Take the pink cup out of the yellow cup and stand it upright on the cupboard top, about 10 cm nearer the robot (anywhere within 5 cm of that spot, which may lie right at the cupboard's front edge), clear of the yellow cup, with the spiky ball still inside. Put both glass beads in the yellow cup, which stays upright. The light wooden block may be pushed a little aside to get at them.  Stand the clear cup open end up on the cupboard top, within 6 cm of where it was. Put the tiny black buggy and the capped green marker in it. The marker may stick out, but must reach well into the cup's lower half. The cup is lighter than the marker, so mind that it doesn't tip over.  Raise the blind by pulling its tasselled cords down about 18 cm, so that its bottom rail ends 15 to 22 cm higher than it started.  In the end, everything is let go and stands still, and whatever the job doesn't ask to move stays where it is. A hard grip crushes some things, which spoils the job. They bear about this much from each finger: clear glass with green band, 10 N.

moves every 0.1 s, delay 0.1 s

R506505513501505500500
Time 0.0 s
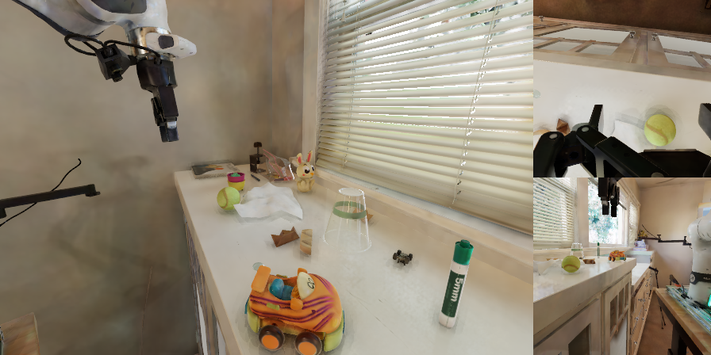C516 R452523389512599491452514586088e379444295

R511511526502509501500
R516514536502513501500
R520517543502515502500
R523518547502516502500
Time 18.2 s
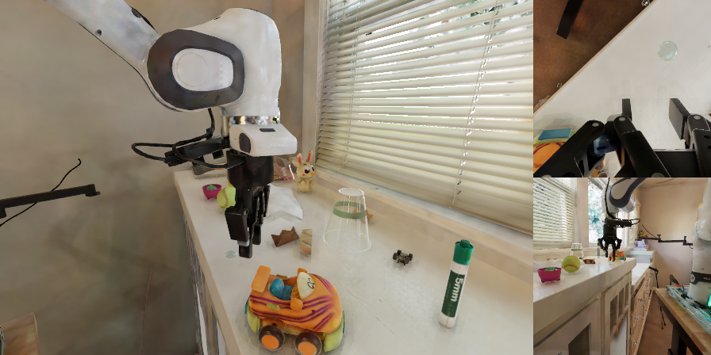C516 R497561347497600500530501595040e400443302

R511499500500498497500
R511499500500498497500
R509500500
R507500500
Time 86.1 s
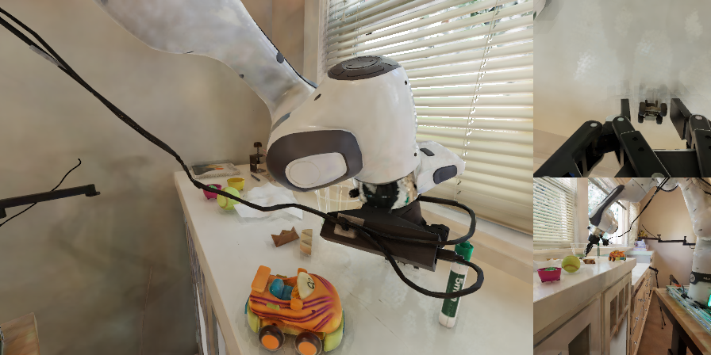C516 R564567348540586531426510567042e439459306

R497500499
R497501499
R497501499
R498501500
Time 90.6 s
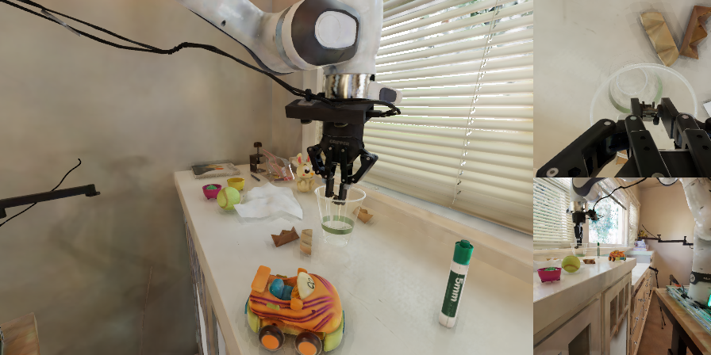C516 R538546369498600503424496565024e433457316

R507514495497503498490
R507514494497503498490
R507515494497503498490
R507516494497503498490
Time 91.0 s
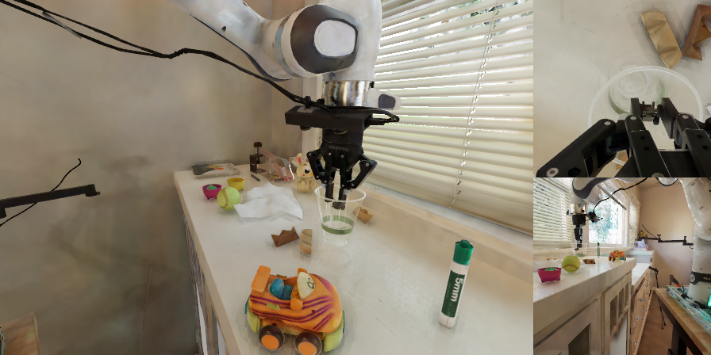C516 R538549369498600503424497565024e434457316

R507514494496503498490
R507511494496503498490
R508508494497502498490
R508506495497502498490
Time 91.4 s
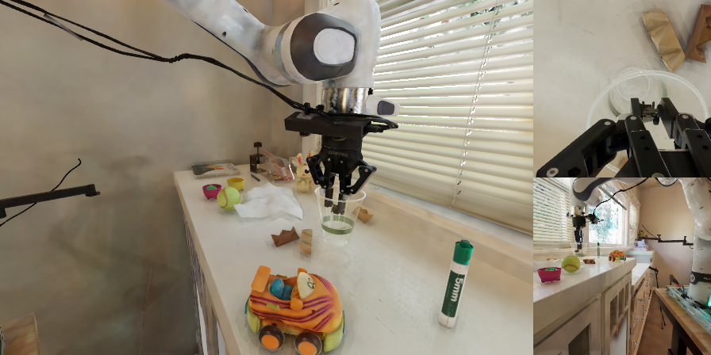C516 R538551369498600503425497566024e434457316

R508505495497502498490
R506505496497502499490
R505504497
R503502499
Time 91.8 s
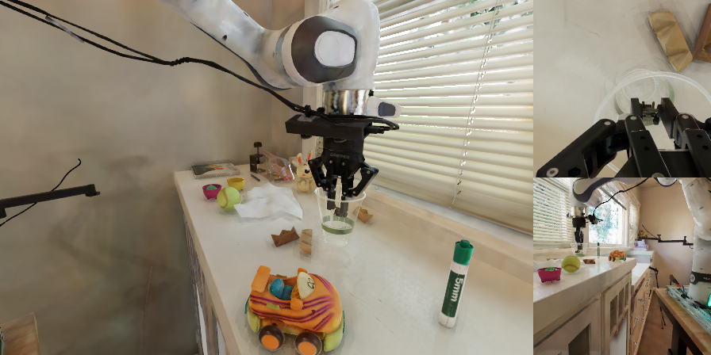C516 R539552368499600500425499567024e435458317

R503500501
R502498501
R502498501
R501498501
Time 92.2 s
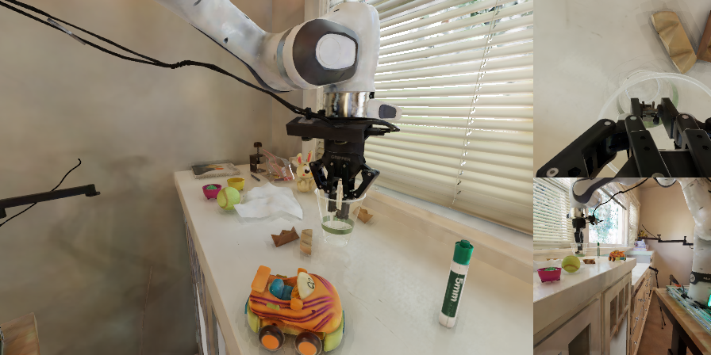C516 R540553368500600500426500567024e435458317

hold
hold
hold
hold
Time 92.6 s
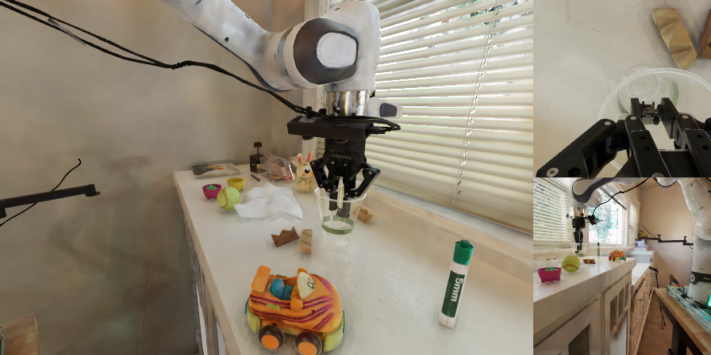C516 R540553368500600500426500567024e435458317

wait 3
R499499499500500500514
hold
hold
R499499500500500500496
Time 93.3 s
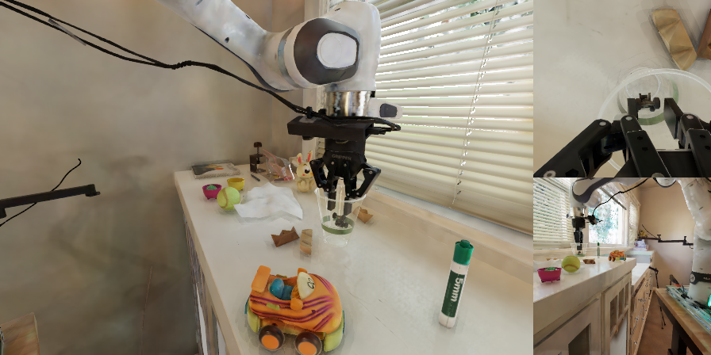C516 R540553368500600500426500567034e435458317

R499476499500500500490
R499453499500500500491
R505450486500502500526
R510455474500504499526
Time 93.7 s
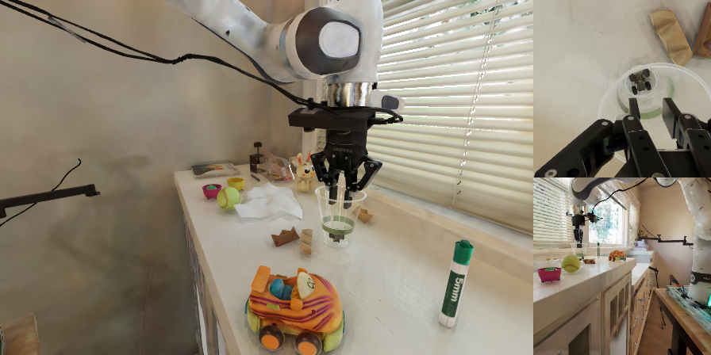C516 R541547368499600500426500567029e435458316

R513469465501505500524
R516483458501505500514
R517492457501505500505
R517495457501504500500
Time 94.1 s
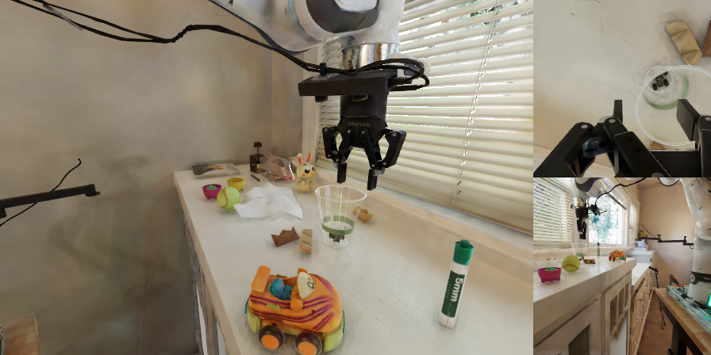C516 R545537358500600499430501572054e434457314

R511497471
R512496472501502501500
R513496471502503501500
R517495466502504501500
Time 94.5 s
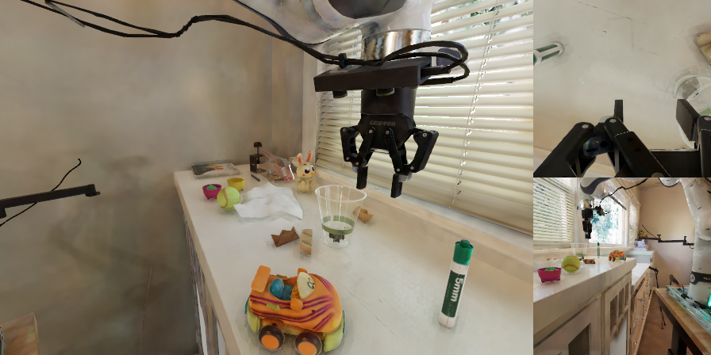C516 R549535346500600498434502575053e435457311

R515497474502502501500
R516498472503503501500
R517498472503503501500
R520497467503504501500
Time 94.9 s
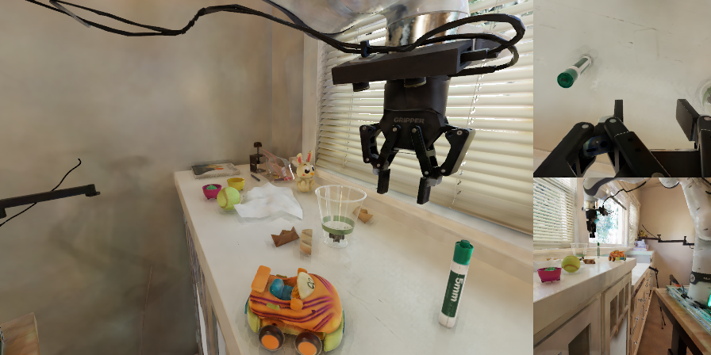C516 R554534335500600497438502579053e437458309

R516498476503502501500
R517498475504502500500
R518499474504503500500
R519499471504503500500
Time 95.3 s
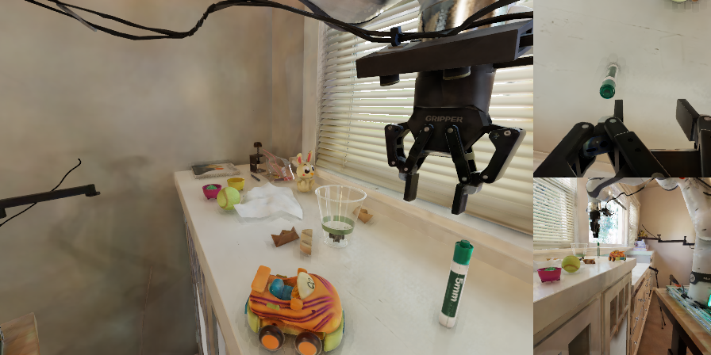C516 R558533324500600497442503582053e440459307

R516499477503502501500
R513508486503501501500
R510515495503500500500
R507515502503499500500
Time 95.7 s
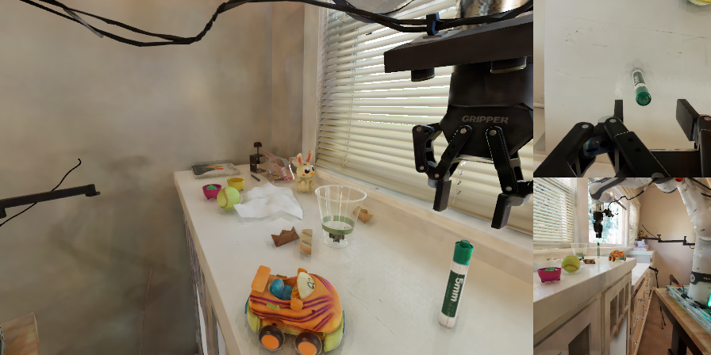C516 R562533315500600497446502584053e443461305

R506517505504498500500
R506516506504498499500
R506516505504498498500
R505513505503498498500
